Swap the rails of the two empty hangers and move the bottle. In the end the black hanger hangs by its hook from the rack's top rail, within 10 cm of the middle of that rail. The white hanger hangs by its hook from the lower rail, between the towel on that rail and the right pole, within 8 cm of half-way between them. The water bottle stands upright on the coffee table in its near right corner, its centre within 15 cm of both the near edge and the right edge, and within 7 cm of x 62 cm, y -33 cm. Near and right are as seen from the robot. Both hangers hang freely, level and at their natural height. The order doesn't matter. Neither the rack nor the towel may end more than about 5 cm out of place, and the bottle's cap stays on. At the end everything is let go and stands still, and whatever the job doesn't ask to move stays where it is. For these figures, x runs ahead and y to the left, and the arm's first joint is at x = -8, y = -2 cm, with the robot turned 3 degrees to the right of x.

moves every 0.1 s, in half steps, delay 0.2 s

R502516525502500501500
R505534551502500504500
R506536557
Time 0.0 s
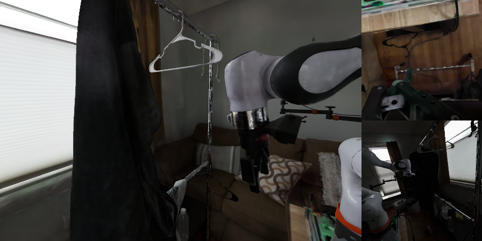C509 R556563343522597499432515428089e655471317

R508544572504498505500
R508548579504496505500
R510554588505496508500
R509544570503496507500
R512546573503496507500
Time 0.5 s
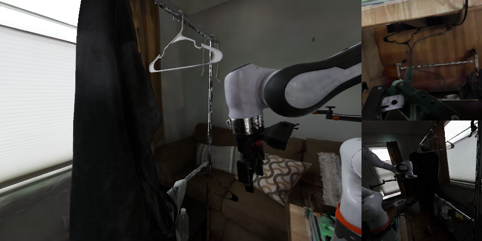C509 R557571354520598501431514429089e653470317

R510546576506496506500
R512552584506494506500
R511544571504496505500
R512548573503494507500
R513550575503494507500
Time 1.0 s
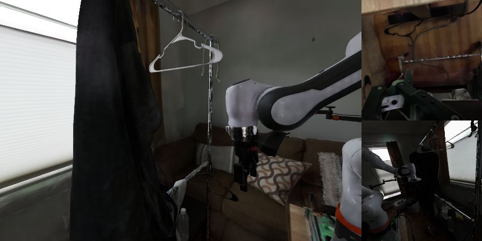C509 R559579365517599503431513429089e650469318

R517554583505494508500
R515546569504496505500
R516548570504494505500
R514550574504494505500
R519556581505494508500
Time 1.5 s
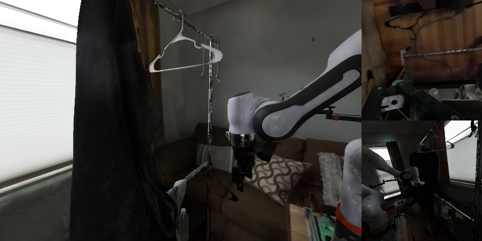C509 R561587377513599504432512428089e645467321

R517548569503494507500
R519550570503494507466
R518552571503494507466
R520556580503494507469
R518548567502494504480
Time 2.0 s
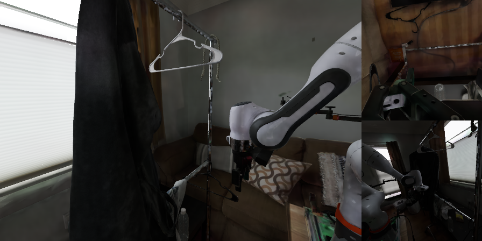C509 R564596389509599506433510427080e638465327

R520552568502494504490
R520554572503492507500
R520558580505492508500
R520550568503492507500
R523554567503494507500
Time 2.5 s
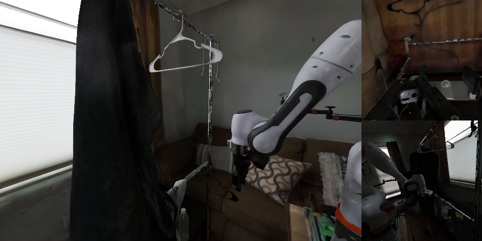C509 R567605401505600508434509426054e631464336

R522556569503492507500
R522560579503492507500
R520550568502492504500
R520552572501492506500
R518554579503492507500
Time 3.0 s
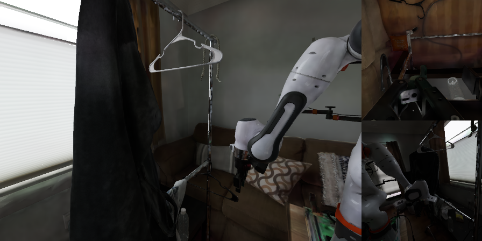C509 R572615412500600509435507424054e623465347

R521560585503492507500
R518552571503494507500
R518556574503494507500
R520558575502494508500
R523564582502492508500
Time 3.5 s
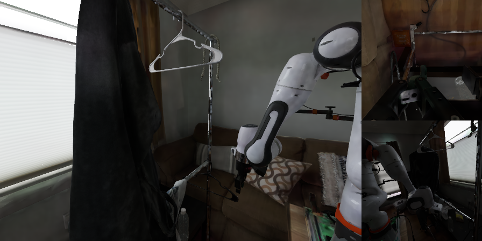C509 R576624423496599510438505422054e617469361

R515550565500494507500
R516554568502494508500
R514554566502494508500
R515554569503494509500
R513548561502496508500
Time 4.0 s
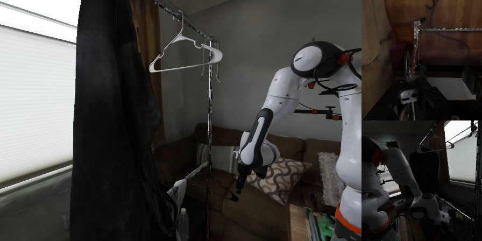C509 R581633434491599510440503420054e615475375

R510544554502496508500
R507538548502496508500
R503530543503494507500
R504526538501494506500
R503520533502496504500
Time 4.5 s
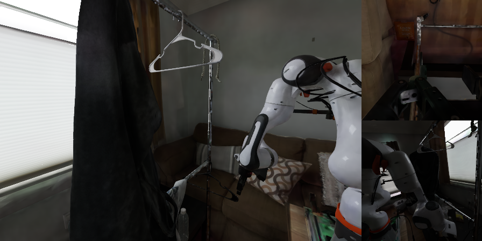C509 R585640442487599510442501419054e619481387

R502516530502496504500
R501514527502496504500
R501514527502494504500
R503514528503494502500
R502512523503496502500
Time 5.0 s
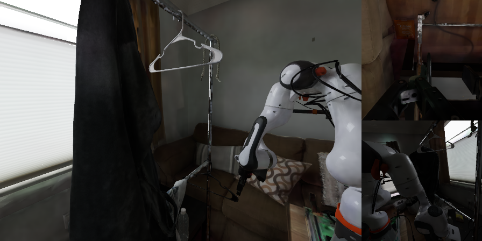C509 R586644445486599509442499418054e621484392

R500508519
R499506516
R498502513
R498500513
R500500512
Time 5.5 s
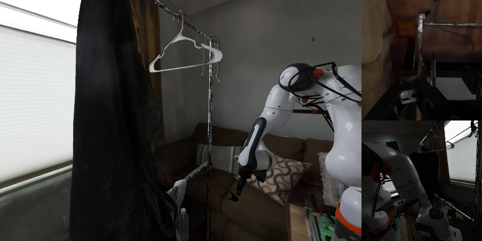C509 R586645447485598509442499418054e622486394

R501500510
R500502507
hold
hold
hold
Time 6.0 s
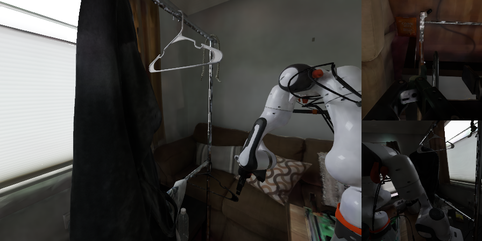C509 R586645449484598510444500417054e622487394

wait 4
R498522503
R493546507500498500500
R489564510
R490574512
R491570513
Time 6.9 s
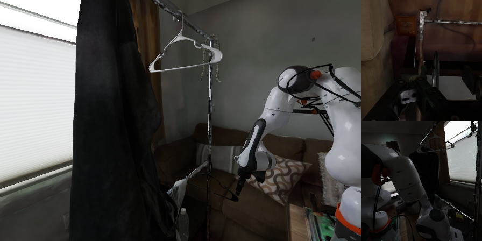C509 R585648449484598510444499417054e622489396

R494552513
R494542513
R497534512
R498530511
R499528509
